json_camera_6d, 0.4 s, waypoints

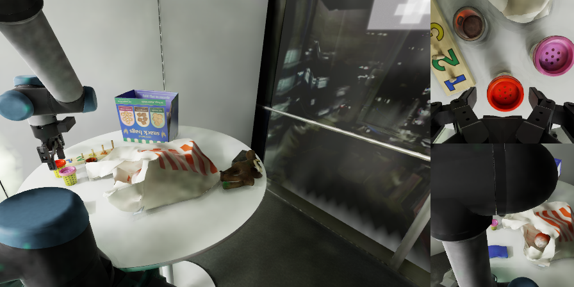R -578 67 777, -3 90 44, 26 43 -86, 72. Camera 474, 3 -90 -43
{"arm": {"position": [-0.578, 0.067, 0.777], "rotation": [0.966, -0.083, 0.246, 0.257, 0.431, -0.865], "gripper": 0.072}}

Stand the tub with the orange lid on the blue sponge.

{"arm": {"position": [-0.576, 0.075, 0.779], "rotation": [0.966, -0.091, 0.242, 0.257, 0.429, -0.866], "gripper": 0.032}}
